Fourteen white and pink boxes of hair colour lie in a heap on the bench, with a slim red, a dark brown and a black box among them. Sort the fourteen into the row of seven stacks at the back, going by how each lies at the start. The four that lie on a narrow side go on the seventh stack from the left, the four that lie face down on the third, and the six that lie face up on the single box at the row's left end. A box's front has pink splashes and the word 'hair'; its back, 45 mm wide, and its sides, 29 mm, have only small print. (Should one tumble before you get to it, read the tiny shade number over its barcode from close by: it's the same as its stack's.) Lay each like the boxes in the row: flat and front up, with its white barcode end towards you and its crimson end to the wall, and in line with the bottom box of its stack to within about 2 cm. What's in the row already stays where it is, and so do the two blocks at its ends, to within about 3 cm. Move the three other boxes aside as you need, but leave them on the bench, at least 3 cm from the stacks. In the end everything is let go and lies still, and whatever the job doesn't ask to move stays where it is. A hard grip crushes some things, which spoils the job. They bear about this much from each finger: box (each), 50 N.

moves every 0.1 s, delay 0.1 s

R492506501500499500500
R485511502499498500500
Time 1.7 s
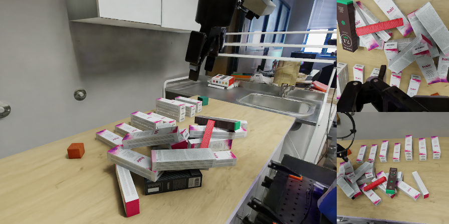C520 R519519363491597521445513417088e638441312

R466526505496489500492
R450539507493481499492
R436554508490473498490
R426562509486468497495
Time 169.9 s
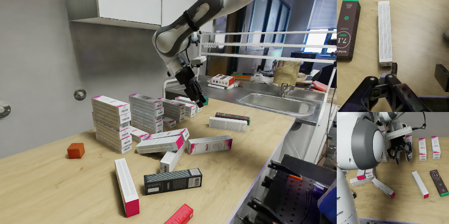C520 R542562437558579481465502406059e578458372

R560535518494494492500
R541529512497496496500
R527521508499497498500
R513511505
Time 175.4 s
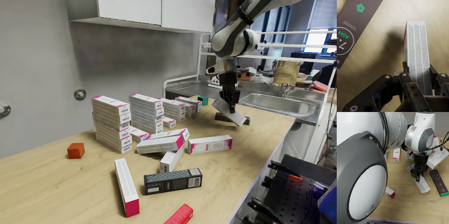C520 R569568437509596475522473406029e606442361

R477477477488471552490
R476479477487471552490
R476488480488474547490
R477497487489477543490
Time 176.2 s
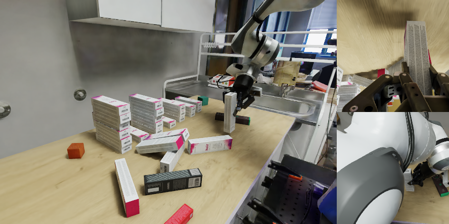C520 R564567425457574448573494431029e611443366

R485490509498497508490
R486486509499498507490
R486485508499498507490
R487486508499498507490
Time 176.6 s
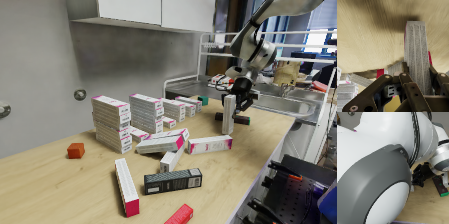C520 R563568425456572446574496433029e610444369

R489489506499499505490
R494495505499499503490
R497499502
hold
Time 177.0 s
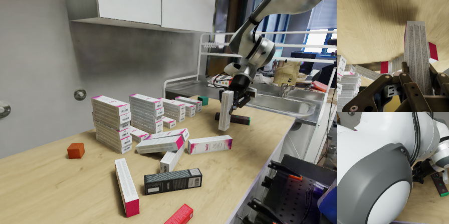C520 R560565427453570446575499434029e609445370

R500502499
hold
hold
hold
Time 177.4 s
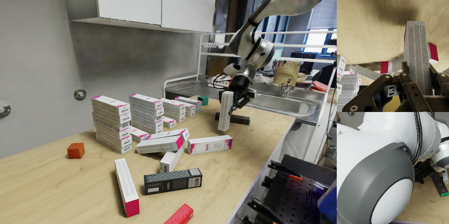C520 R560566427453569445575499434029e609445371

hold
R500503501
R499506502502500500490
R499510502
R499514502
R499517502
R499518502
R499516502
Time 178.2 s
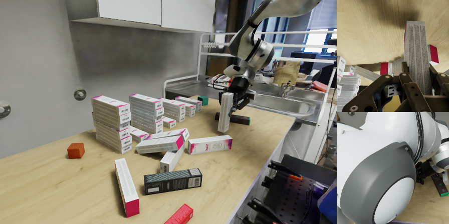C520 R560568427453569445576499435029e609446372

R499513502
R499510502
R499507503
R499506503502501499520
